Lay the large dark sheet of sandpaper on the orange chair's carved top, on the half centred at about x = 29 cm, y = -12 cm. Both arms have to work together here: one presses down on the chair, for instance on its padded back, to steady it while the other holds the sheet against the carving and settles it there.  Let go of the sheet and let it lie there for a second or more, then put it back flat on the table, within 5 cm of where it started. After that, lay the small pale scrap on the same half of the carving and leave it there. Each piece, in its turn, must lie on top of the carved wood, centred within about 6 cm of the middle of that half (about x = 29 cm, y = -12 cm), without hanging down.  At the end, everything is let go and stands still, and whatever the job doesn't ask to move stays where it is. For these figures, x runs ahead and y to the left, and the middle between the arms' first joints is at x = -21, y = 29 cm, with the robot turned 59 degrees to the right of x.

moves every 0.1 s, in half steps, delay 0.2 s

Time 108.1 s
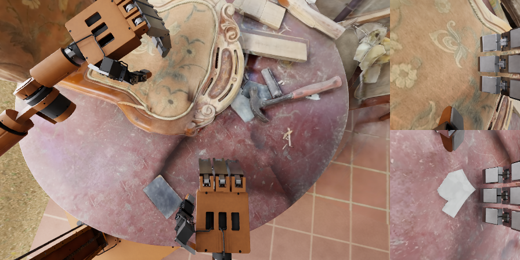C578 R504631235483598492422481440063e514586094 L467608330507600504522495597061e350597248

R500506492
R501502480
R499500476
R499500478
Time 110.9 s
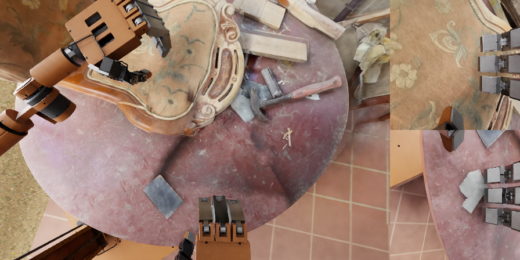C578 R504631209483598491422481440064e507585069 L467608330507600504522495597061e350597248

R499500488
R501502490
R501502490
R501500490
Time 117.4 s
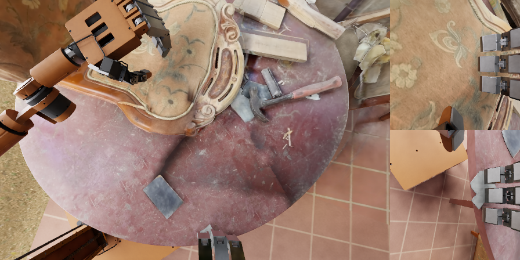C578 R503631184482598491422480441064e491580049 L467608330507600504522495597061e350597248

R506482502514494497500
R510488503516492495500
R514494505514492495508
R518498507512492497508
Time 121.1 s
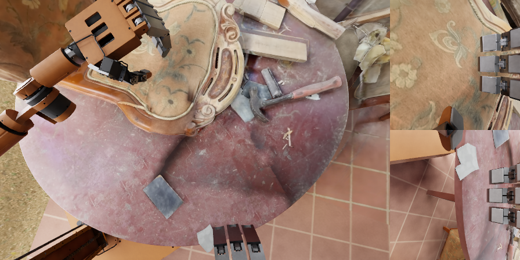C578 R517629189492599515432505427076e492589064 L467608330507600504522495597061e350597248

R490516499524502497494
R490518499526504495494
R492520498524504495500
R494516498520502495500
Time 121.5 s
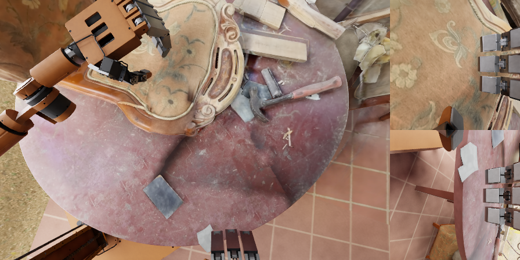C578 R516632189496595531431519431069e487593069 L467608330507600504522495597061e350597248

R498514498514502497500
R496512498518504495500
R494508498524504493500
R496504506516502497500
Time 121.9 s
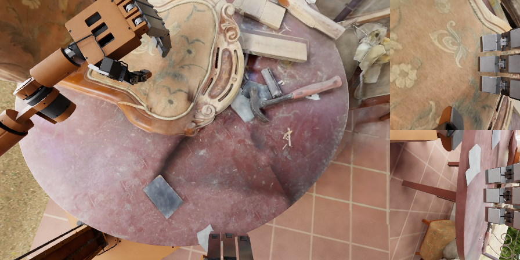C578 R515636189500590544430532436069e485597077 L467608330507600504522495597061e350597248

R497500512
R497498512
R497498510
R500498508
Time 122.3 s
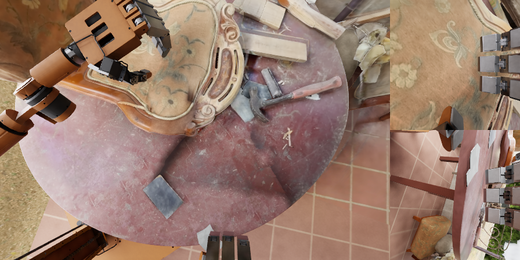C578 R514637190503585552430539440069e485598084 L467608330507600504522495597061e350597248

R500498508
R500500506
R500500506
R498498506
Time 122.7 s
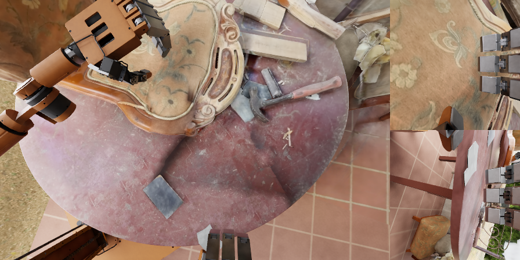C578 R514636191503585552430539441069e485598084 L467608330507600504522495597061e350597248

R498498504
R500500504
R500500506
R500500506
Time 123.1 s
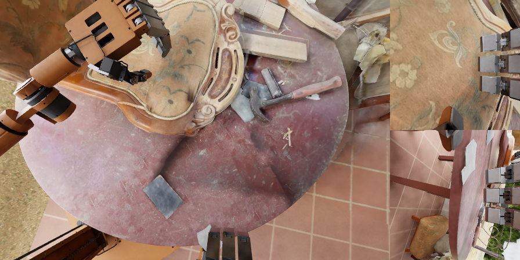C578 R514636193503585553429539441069e485598085 L467608330507600504522495597061e350597248

R500498504
R500498504
R500500504
R500500506
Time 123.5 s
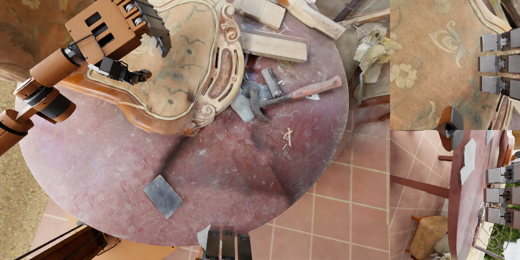C578 R514636194503585553429539441069e485599085 L467608330507600504522495597061e350597248

R500500506
R500498504
R500498504
hold
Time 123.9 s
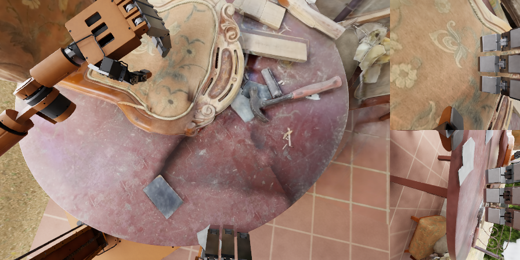C578 R514635195503585553429539441069e485599086 L467608330507600504522495597061e350597248

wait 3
R500500500500500500487
R500498500500500500487
R500498500500500500490
R500500500500500500487
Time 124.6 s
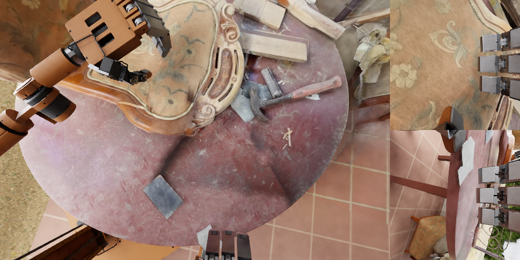C578 R514635195503585553429539441055e485599086 L467608330507600504522495597061e350597248

hold
hold
hold
hold
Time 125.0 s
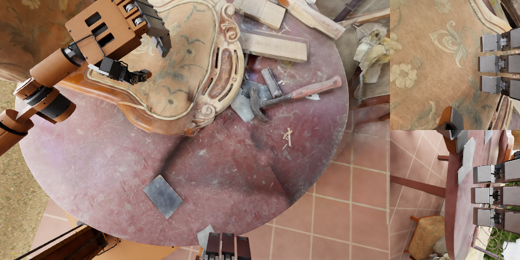C578 R514635195503585553430539441043e485599086 L467608330507600504522495597061e350597248

hold
R500500500500500500486
R500500500500500500486
hold
hold
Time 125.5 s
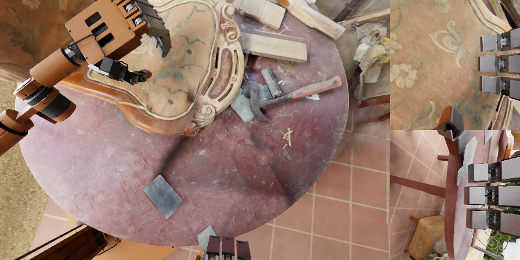C578 R514635195503585553430539441028e485599086 L467608330507600504522495597061e350597248

hold
hold
hold
R500500500500500500487
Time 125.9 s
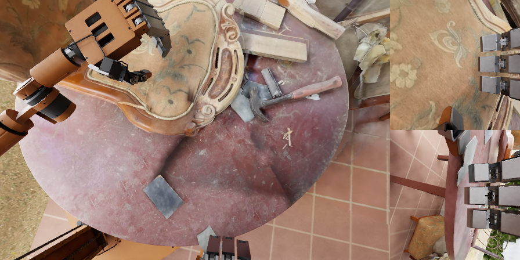C578 R514635195503585553430540441028e485599086 L467608330507600504522495597061e350597248

R500500500500500500487
hold
hold
hold
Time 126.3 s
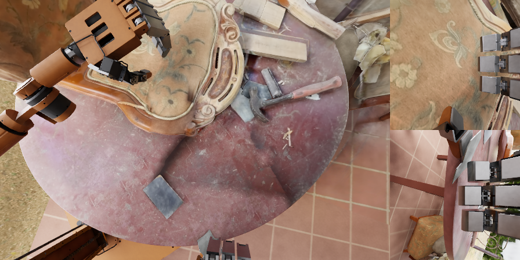C578 R514634196503585553430540441015e485599086 L467608330507600504522495597061e350597248

hold
hold
R500500500500500500487
R498500500500500500487
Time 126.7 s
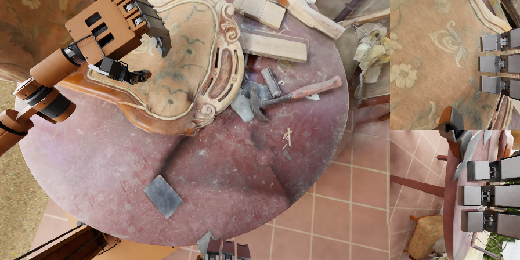C578 R514634196503585553430540441014e485599086 L467608330507600504522495597061e350597248

hold
hold
hold
hold
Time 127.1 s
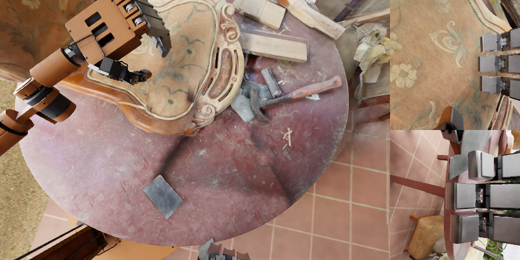C578 R514634196503585553430540441000e485599086 L467608330507600504522495597061e350597248

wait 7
R500490502498500498500
R502480506
R499462516494502498500
R501448524492506498500
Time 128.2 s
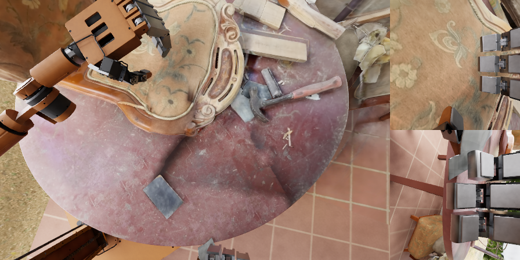C578 R514633196504585552430540441000e484599084 L467608330507600504522495597061e350597248

R500444544488508497500
R503448560484512499500
R503470546488510499500
R502482530494504500500
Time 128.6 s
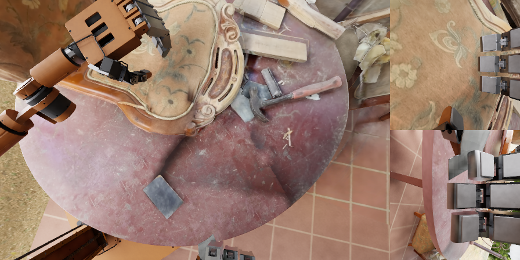C578 R514623203507589545428536441000e482598078 L467608330507600504522495597061e350597248

R503490524494504500500
R501490524494504500500
R501488526496504500500
R503488526496504500500
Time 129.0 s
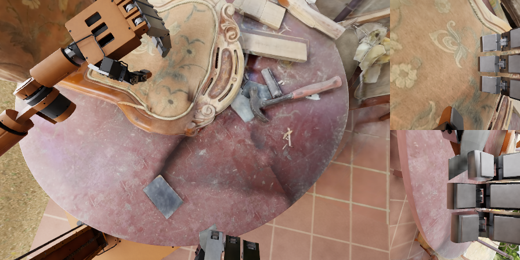C578 R514619210510591540425533442000e481598078 L467608330507600504522495597061e350597248

R501488526496504500500
R501490518
R501492518496502500500
R501492524
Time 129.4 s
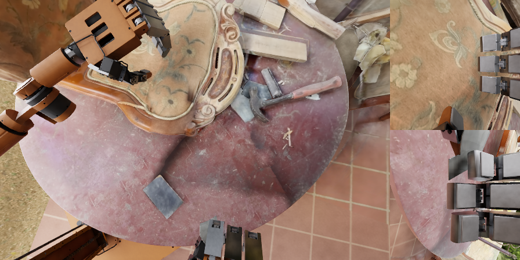C578 R515617215511592537423531444000e481598079 L467608330507600504522495597061e350597248

R503494526496504500500
R503492526494504500500
R503492526494504500500
R502490528e499504520
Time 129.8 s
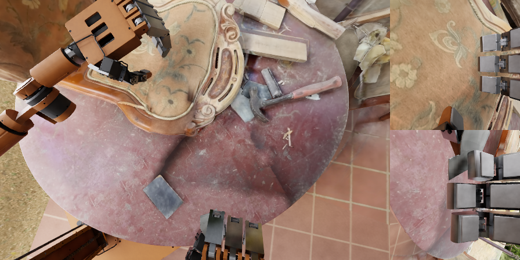C578 R515615220511594533422529444000e482599082 L467608330507600504522495597061e350597248

R500492528496502500500
R501492524496504500500
R501494524496504500500
R503496526496504500500
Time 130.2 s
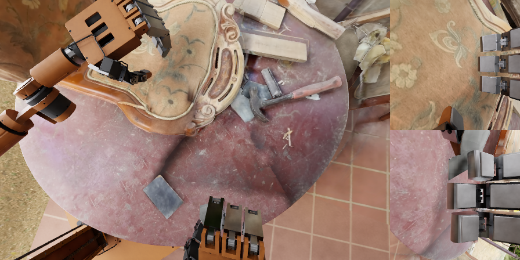C578 R515614226512595530421527445000e483599086 L467608330507600504522495597061e350597248

R502496528496504500500
R502494528496504500500
R500494528496502500500
R500496528496502500500
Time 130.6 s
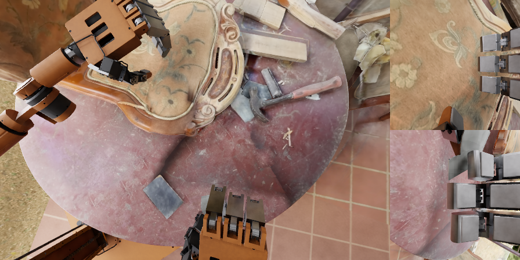C578 R516613231513596527419526447000e485599089 L467608330507600504522495597061e350597248

R502496528496504500500
R501496518
R501496518496502500500
R501498526
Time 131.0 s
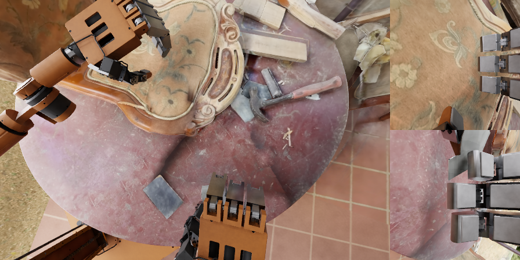C578 R516612237513596524418524448000e487599094 L467608330507600504522495597061e350597248

R502498528498504500500
R500496530498504500500
R500496528496502500500
R500496528496502500500
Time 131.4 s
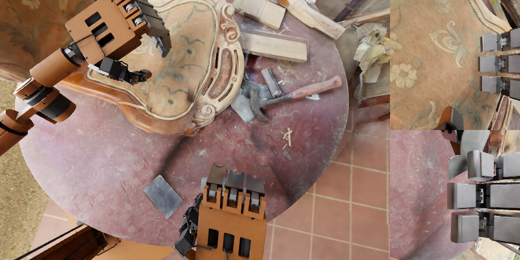C578 R516611242514597521417523449000e489599098 L467608330507600504522495597061e350597248

R502498528498504500500
R502498528498504500500
R500498528496502500500
R500498528
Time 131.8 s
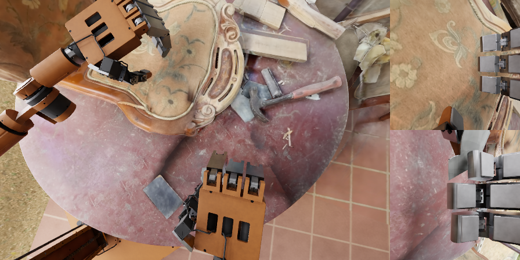C578 R516611248514597519416522450000e491598103 L467608330507600504522495597061e350597248

R502496528498502500500
R500498528496504500500
R500498528
R502496528498502500500
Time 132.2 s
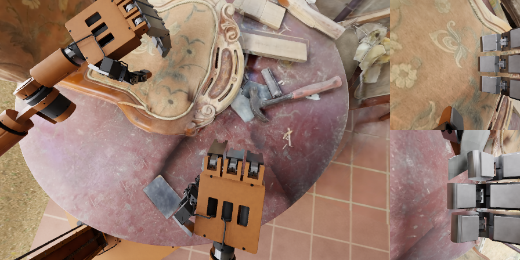C578 R517611254515598516415521451000e493597109 L467608330507600504522495597061e350597248

R501498518
R499498518498502500500
R501498526496504500500
R500498528
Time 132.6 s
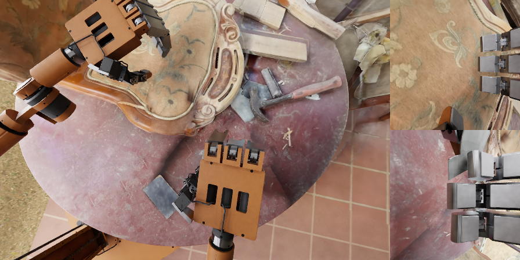C578 R517610259515598514415520452000e494596114 L467608330507600504522495597061e350597248

R500498528498502500500
R500498528496502502500
R500498528
R502496528498504500500e494492532
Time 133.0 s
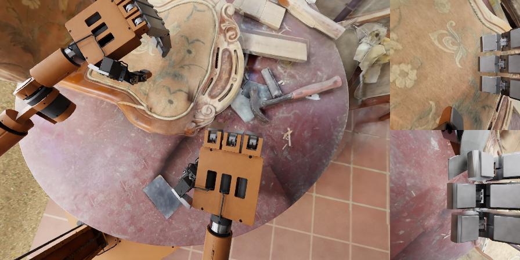C578 R517610265515598511414518453000e495594119 L467608330507600504522495597061e350597248

R501498518
R499498520
R499498526498502500500
R500500528496504500500e508486531
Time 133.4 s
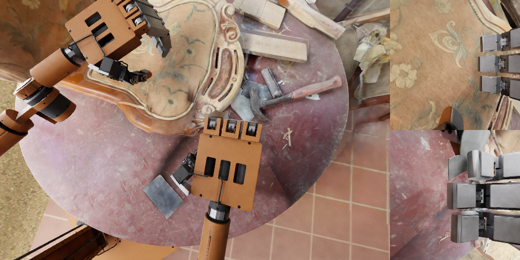C578 R517610270514599509413517454000e496592125 L467608330507600504522495597061e350597248

R502496530
R498496530498502502500
R498498528496502500500e506484530
R500498528496502500500
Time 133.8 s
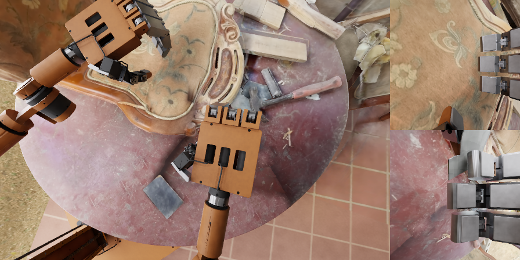C578 R517610275515599507412516456000e495590131 L467608330507600504522495597061e350597248

R499498518
R499500518498502500500
R501500524496502498500
R500500528496502496500
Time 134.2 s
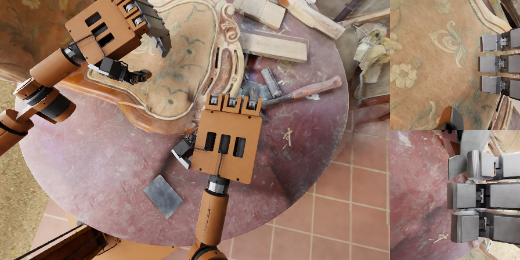C578 R518610280515599504411515457000e496587137 L467608330507600504522495597061e350597248

R500498528
R499500526498502498500
R499500524496502498500
R499498524496502498500
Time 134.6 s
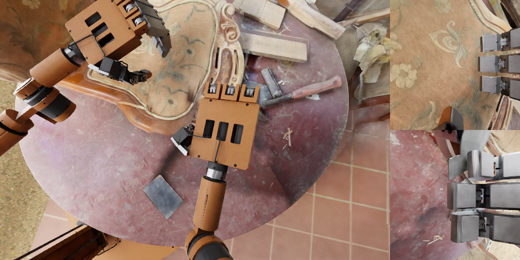C578 R518610286517598502411516458000e493585143 L467608330507600504522495597061e350597248

R499498518
R499502514498500498500
R499504516498500496500
R501506514e463494524
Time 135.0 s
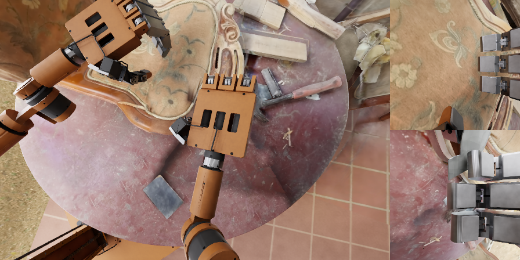C578 R518611290518598499410516459000e490582148 L467608330507600504522495597061e350597248

R497504514498502498500
R497504512
R497504510498500498500
R497504510
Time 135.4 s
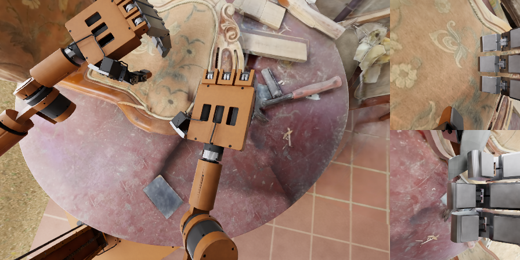C578 R518611293521598498410519460000e484581153 L467608330507600504522495597061e350597248

R500502508498500498500
R498500508
R500502508
R498502508500500498500
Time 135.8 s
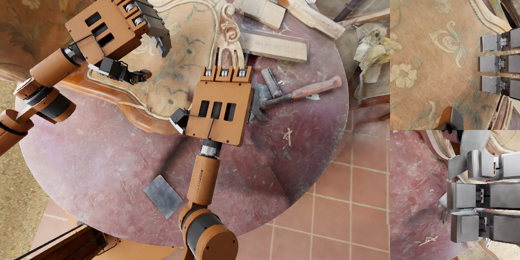C578 R518612295522597496411519460000e481579155 L467608330507600504522495597061e350597248

R498500506
R498500506e506494504
R500502504
R498502504
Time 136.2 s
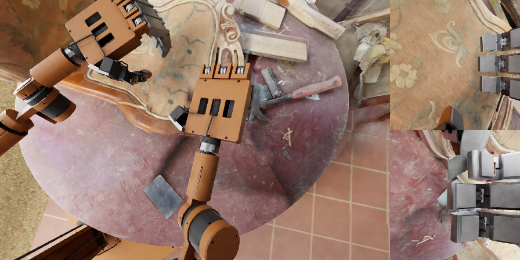C578 R518612296524597496411521460000e480577158 L467608330507600504522495597061e350597248

R498502504
R498502504
R500502504
R500504504
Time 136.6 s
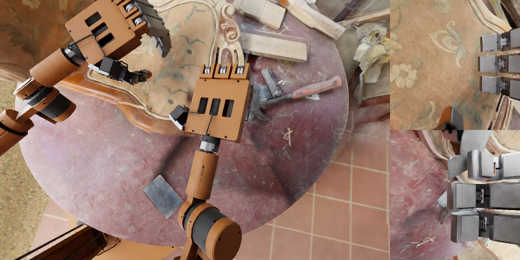C578 R518613297524597496411520460000e481576158 L467608330507600504522495597061e350597248

R500502504
R500502504
R498502504
R498500504
